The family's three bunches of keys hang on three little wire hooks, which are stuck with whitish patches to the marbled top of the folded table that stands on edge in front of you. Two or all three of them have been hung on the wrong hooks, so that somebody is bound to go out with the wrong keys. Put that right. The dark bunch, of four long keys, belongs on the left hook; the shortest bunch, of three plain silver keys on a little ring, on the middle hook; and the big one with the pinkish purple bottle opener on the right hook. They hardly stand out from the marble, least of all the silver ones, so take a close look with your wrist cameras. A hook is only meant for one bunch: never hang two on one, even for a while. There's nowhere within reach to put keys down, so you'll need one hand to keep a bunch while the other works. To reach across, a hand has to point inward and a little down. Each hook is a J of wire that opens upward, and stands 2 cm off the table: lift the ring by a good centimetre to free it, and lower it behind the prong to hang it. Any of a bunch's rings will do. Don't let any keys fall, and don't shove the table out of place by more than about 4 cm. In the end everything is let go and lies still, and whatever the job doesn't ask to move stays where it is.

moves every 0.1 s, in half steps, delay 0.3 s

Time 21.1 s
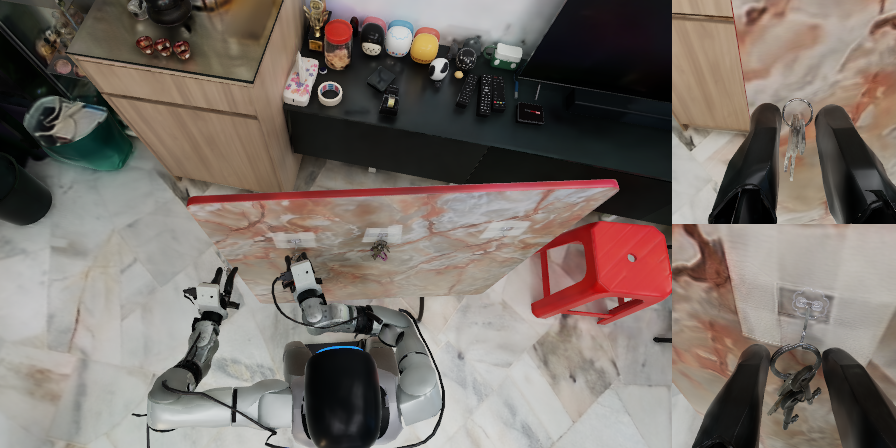C570 R475744316470540587595500533027e534735272 L432746310510529595600499490017e424698235

R502512532
R502506522
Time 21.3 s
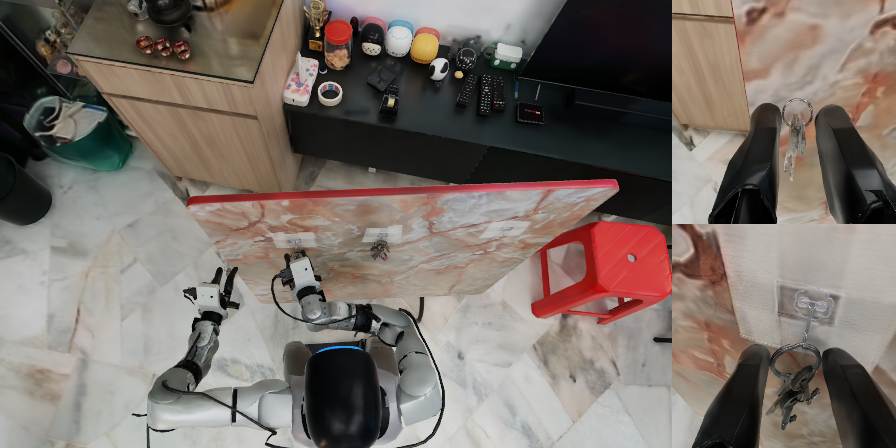C570 R474746318470540586594500533027e533735273 L432746310510529595600499490017e424698235

R503500512
R501502508
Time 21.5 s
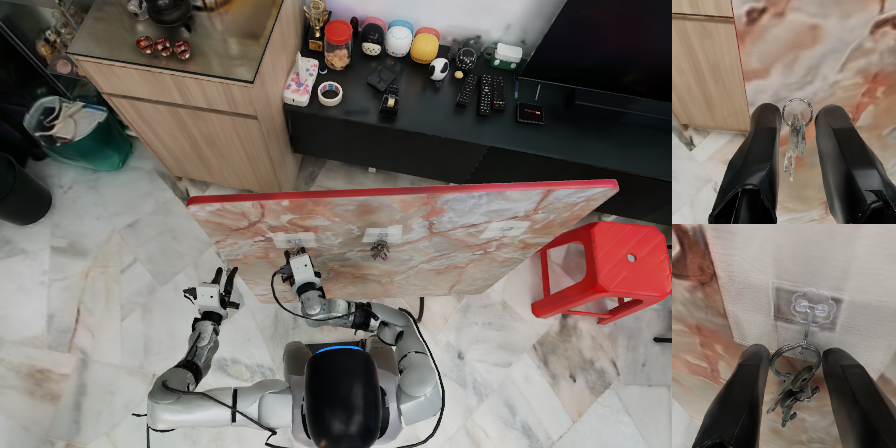C570 R474747320470540586594499533027e533734273 L432746310510529595600499490017e424698235

R501506508
R503512508
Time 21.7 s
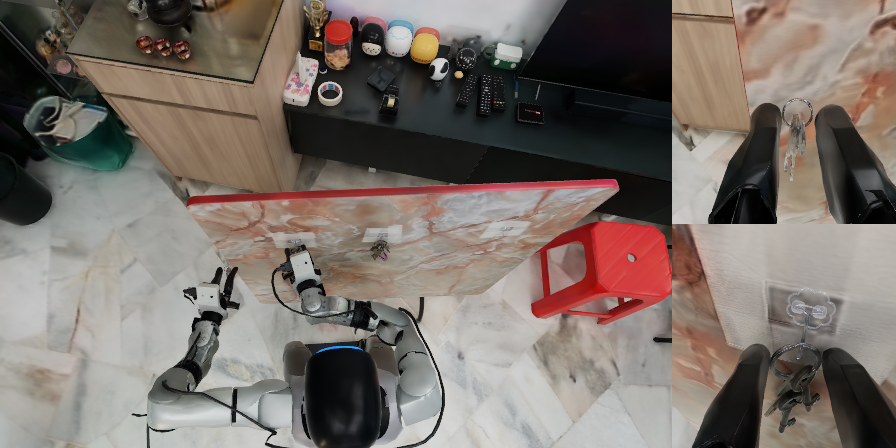C570 R474748322470540586594499533027e533734273 L432746310510529595600499490017e424698235

R504516506
R502512504
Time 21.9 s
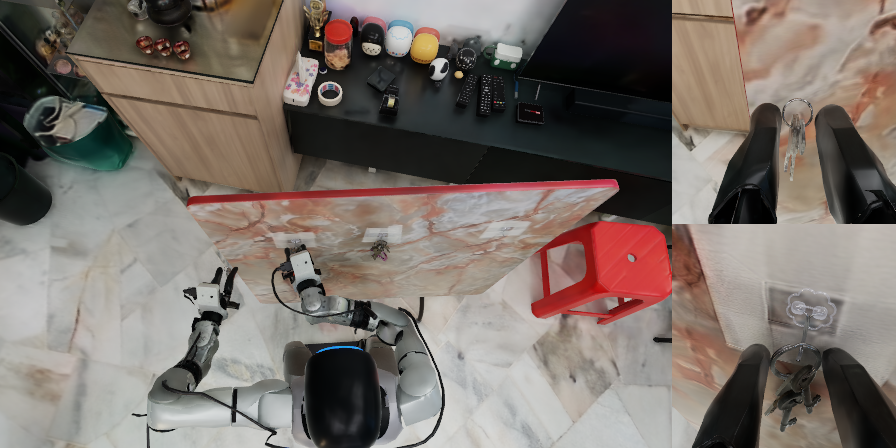C570 R474749322470540587594500533027e533734273 L432746310510529595600499490017e424698235

R502506502
hold
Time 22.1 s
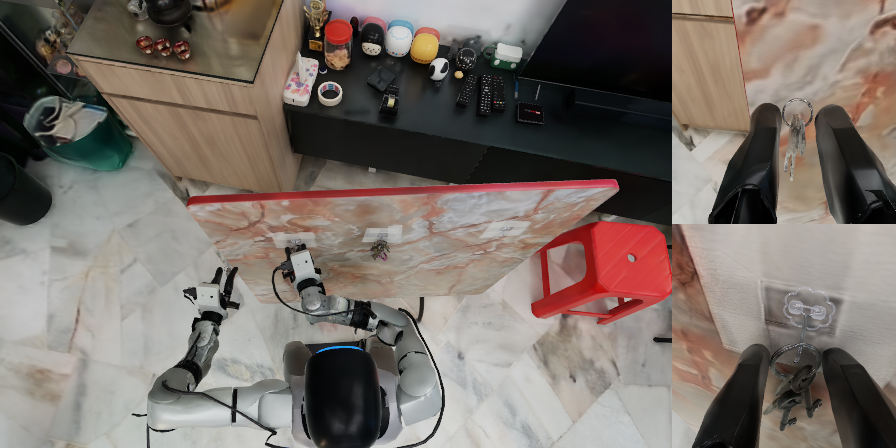C570 R474749323470540587595500532027e533734273 L432746310510529595600499490017e424698235

hold
hold
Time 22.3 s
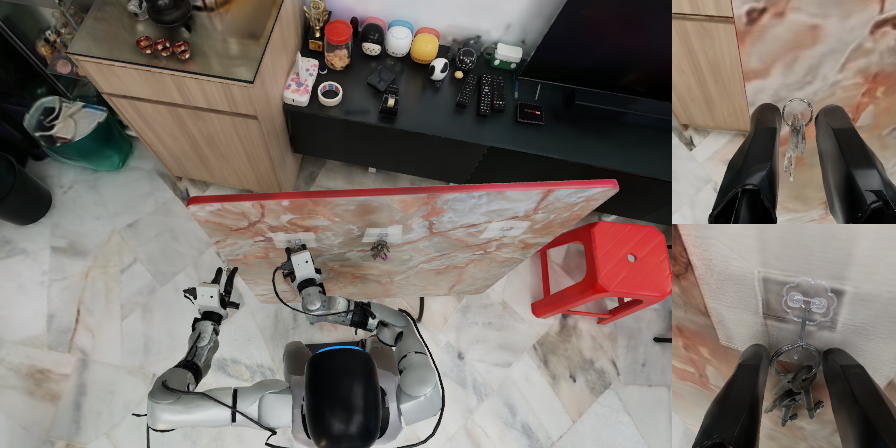C570 R474750323470540587595500532027e533735272 L432746310510529595600499490017e424698235

hold
R502500502502502500514
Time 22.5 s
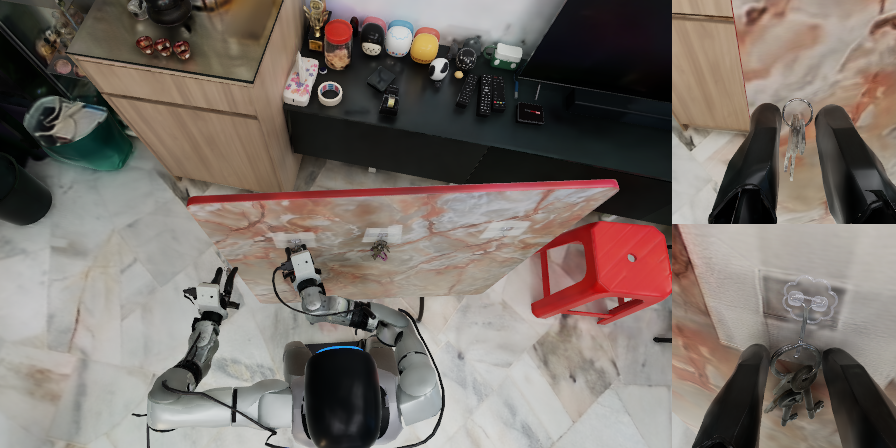C570 R474750323470540587595500532027e533735272 L432746310510529595600499490017e424698235

R502500502500500500511
R500500500500500498508
R500502500
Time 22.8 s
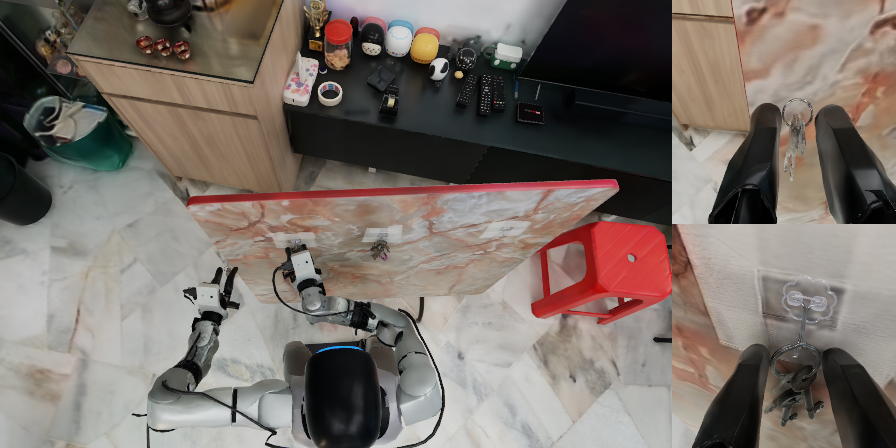C570 R474750323470540587595500532028e533735272 L432746310510529595600499490017e424698235

hold
hold
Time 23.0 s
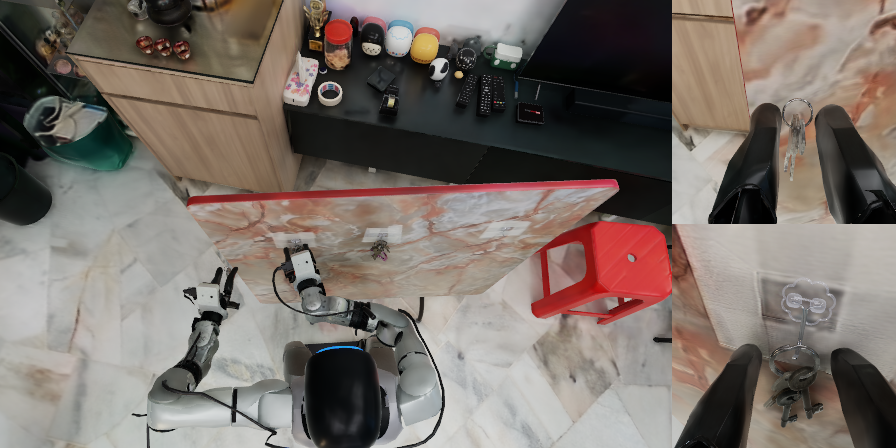C570 R474750323471539587595500532036e533735272 L432746310510529595600499490017e424698235

R501500482
R503498464
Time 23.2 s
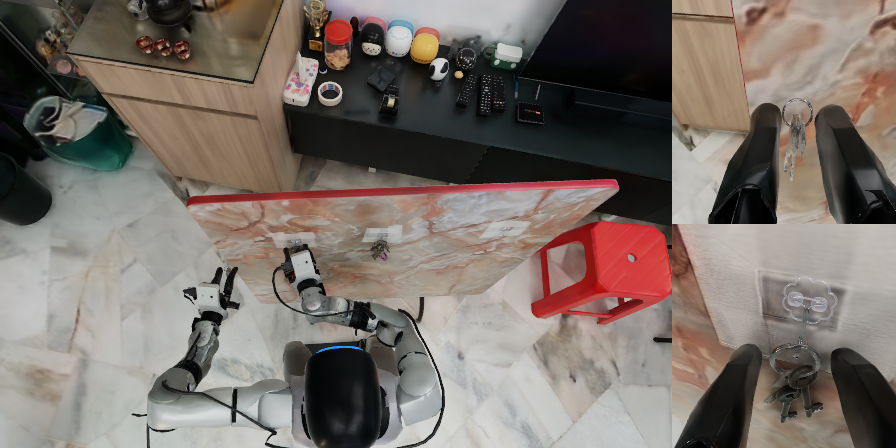C570 R474750323471539587595500532036e533735272 L432746310510529595600499490017e424698235

R520494445500498502507
R537492437500496500507
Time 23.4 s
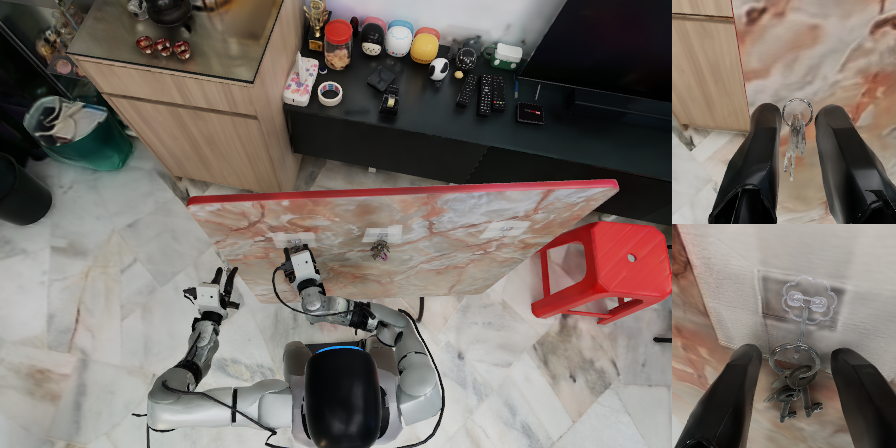C570 R474751323471539587595500532036e533735272 L432746310510529595600499490017e424698235

R578488450504498502500
R603484461506498502500
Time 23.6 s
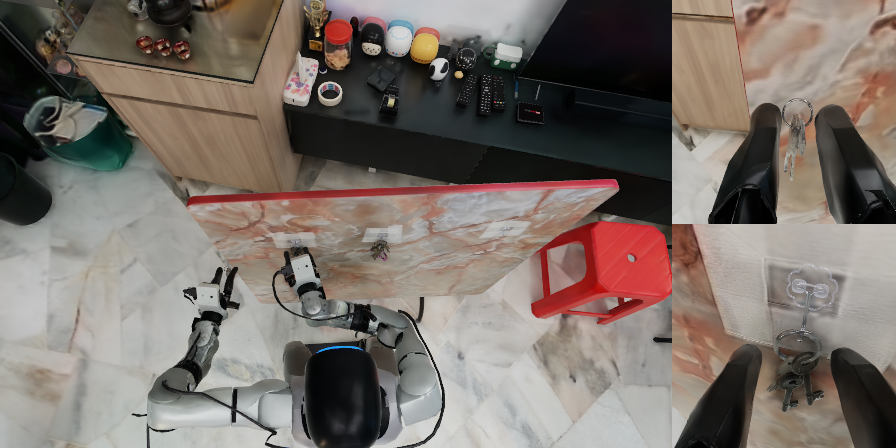C570 R475750320471540587595500532037e534736271 L432746310510529595600499490017e424698235

R626478481510506505500
R621470489514512507500
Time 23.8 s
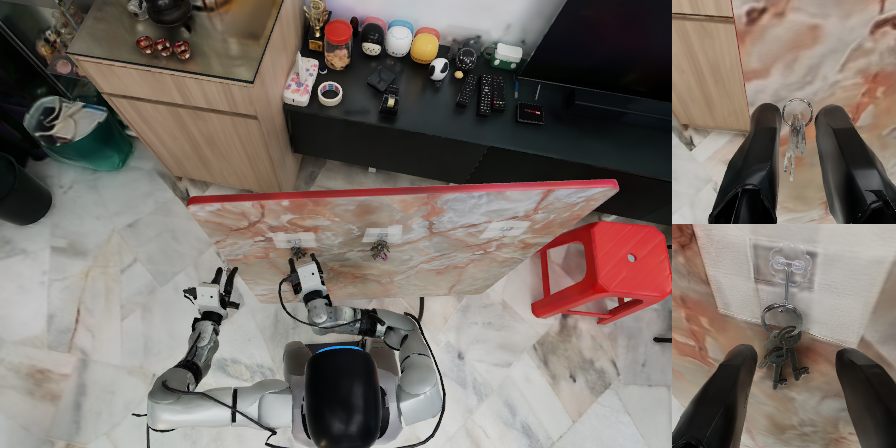C570 R480750315471540587595499532041e539738270 L432746310510529595600499490017e424698235

R620464501515516511500
R624462509517520511500
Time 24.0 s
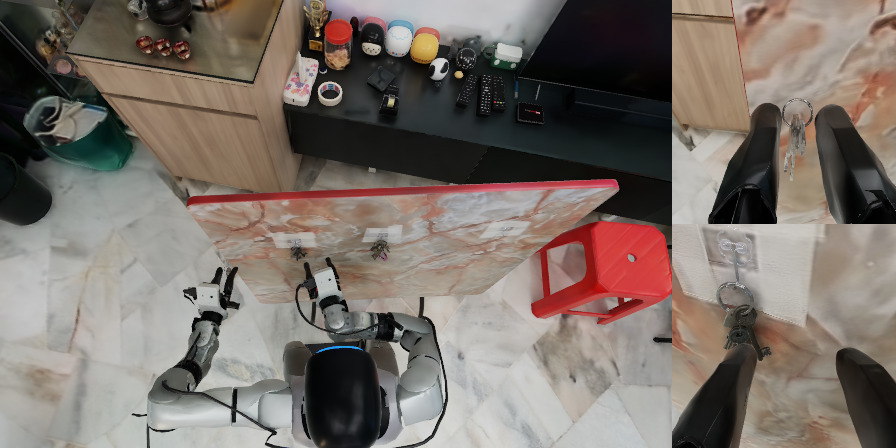C570 R491750313473538588595497531042e549738268 L432746310510529595600499490017e424698235

R615468516515516509500
R607472524513512509500
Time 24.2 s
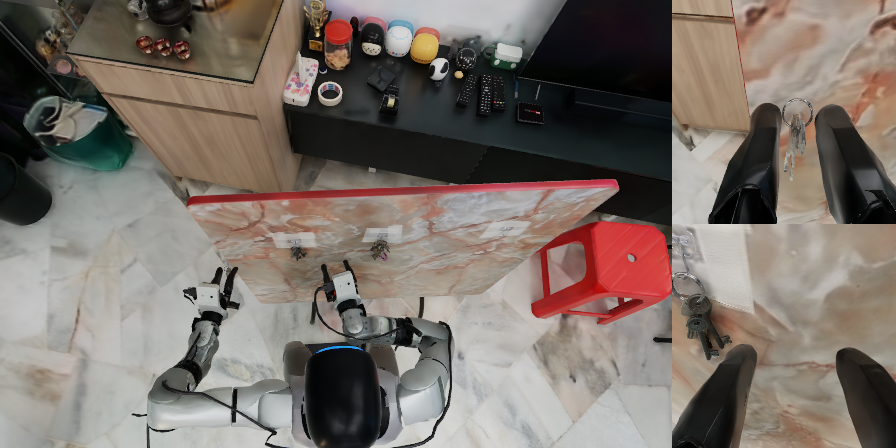C570 R502749312476536590596497527042e559737264 L432746310510529595600499490017e424698235

R580478528512506507500
R560482526508504507500
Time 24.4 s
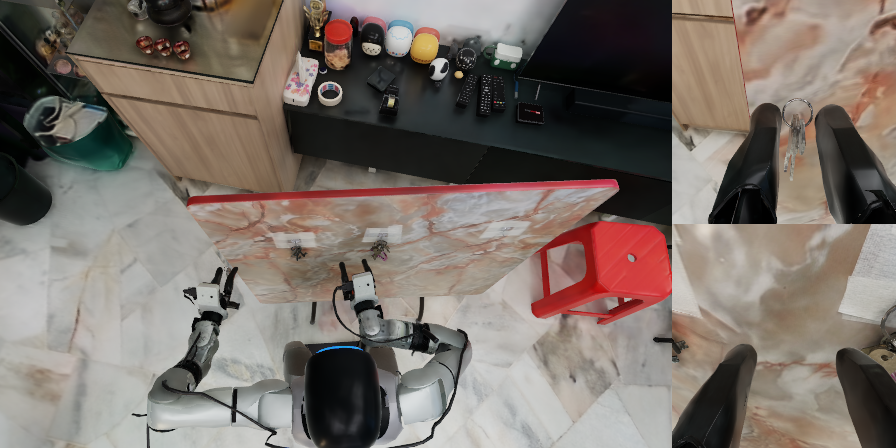C570 R514747313481532593598498521042e567734260 L432746310510529595600499490017e424698235

R531490516504502506500
R519496509
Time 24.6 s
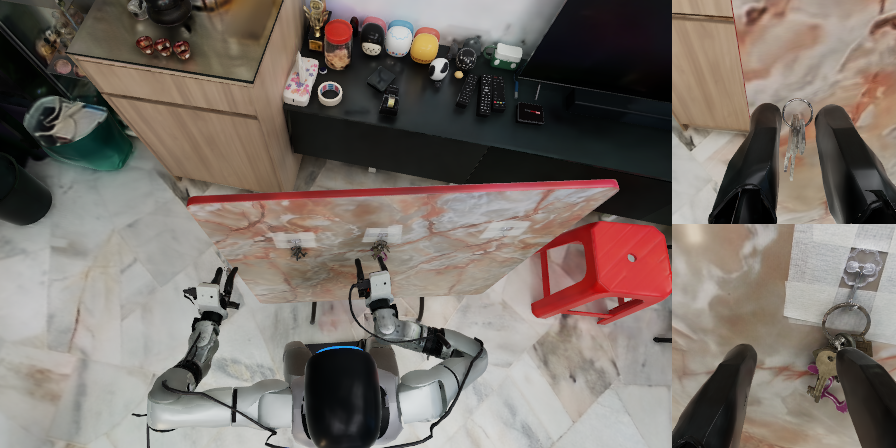C570 R523746315484529594598498518042e574730256 L432746310510529595600499490017e424698235

R508498505
R510500503
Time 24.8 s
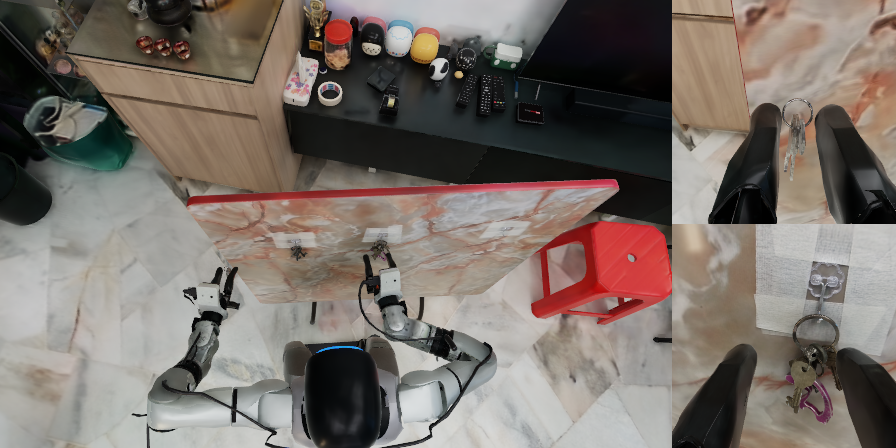C570 R527744316483527595598499517042e576728254 L432746310510529595600499490017e424698235

R508500501
R508500501
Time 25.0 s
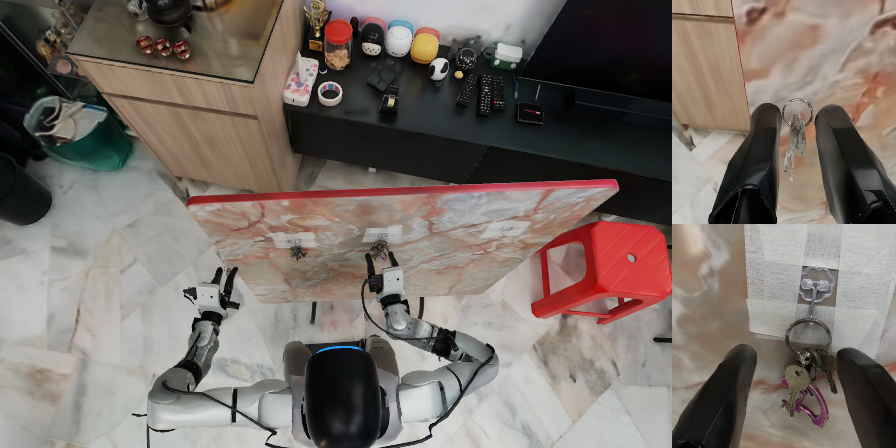C570 R527744317483527595598501518042e577727253 L432746310510529595600499490017e424698235

R506498502
R504498502
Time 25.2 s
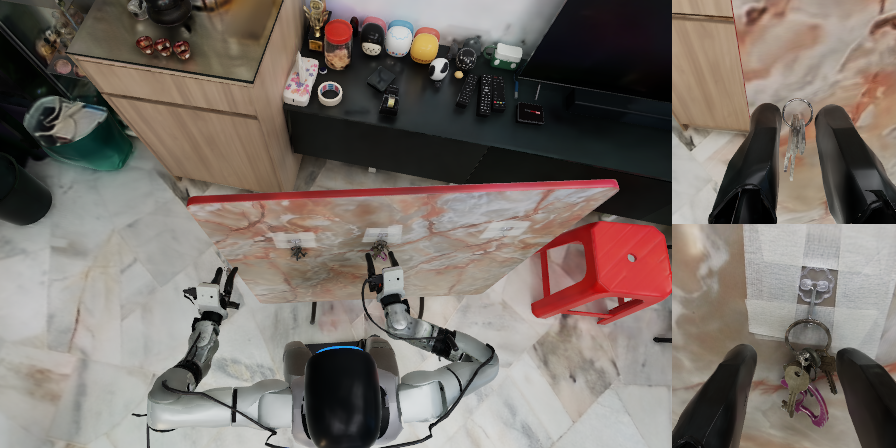C570 R528744317483527595598501517042e577727253 L432746310510529595600499490017e424698235

hold
hold
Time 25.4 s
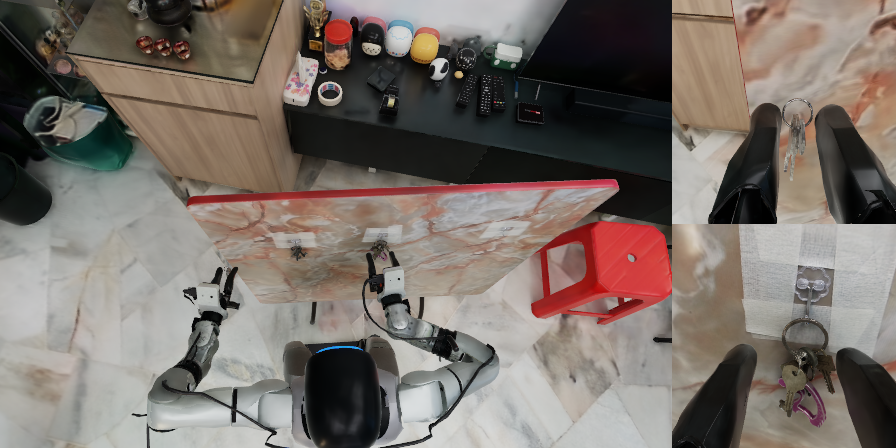C570 R528744317483526595599501517042e577727253 L432746310510529595600499490017e424698235

hold
R501512516
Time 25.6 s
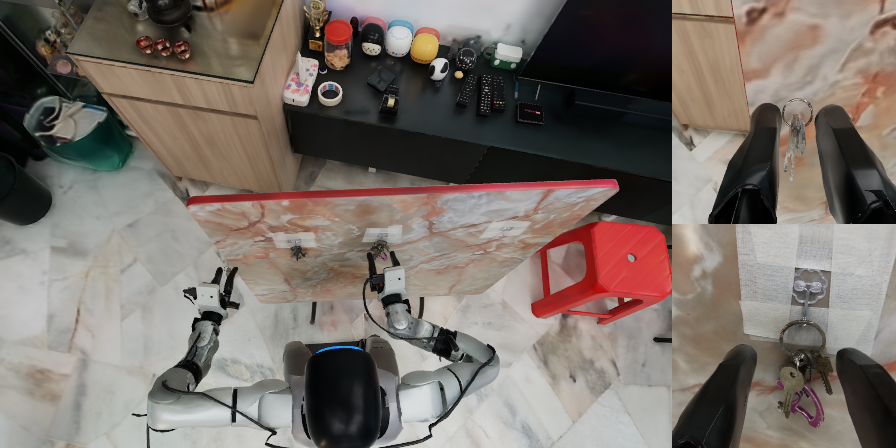C570 R528744317484526595599501517042e577727253 L432746310510529595600499490017e424698235

R502522532
R501522542
R501514542
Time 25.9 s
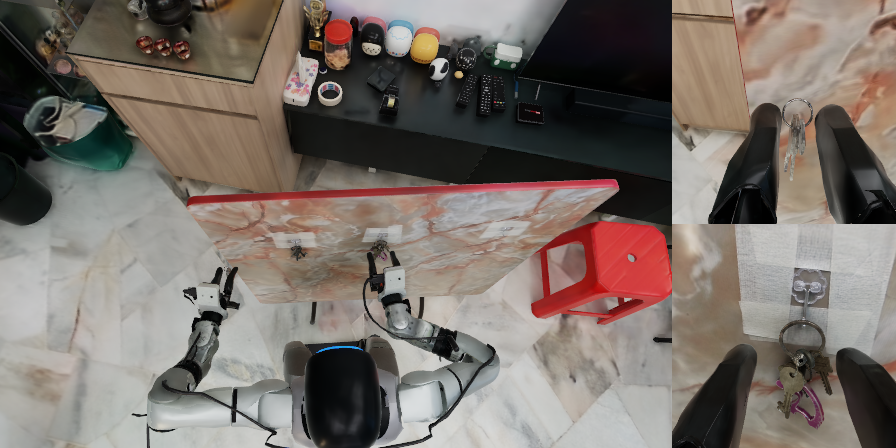C570 R528744318484526595599501517042e577727253 L432746310510529595600499490017e424698235

R499508536
R500504532
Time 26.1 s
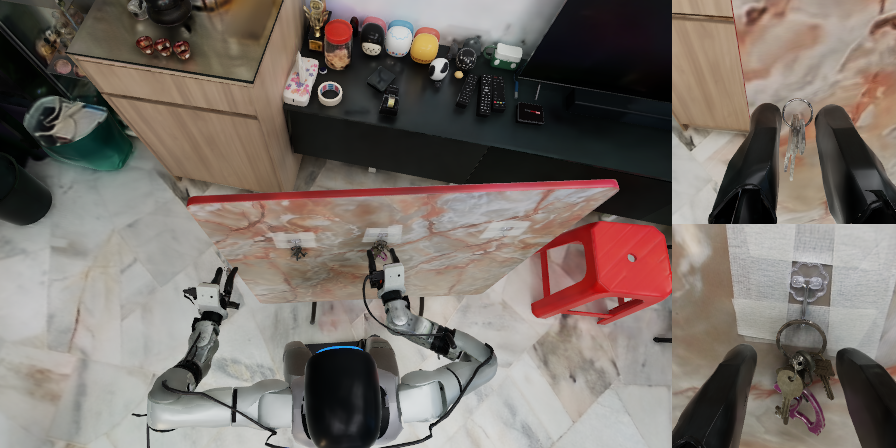C570 R528746320484527595599501516042e576728254 L432746310510529595600499490017e424698235

R501500520
R499500510
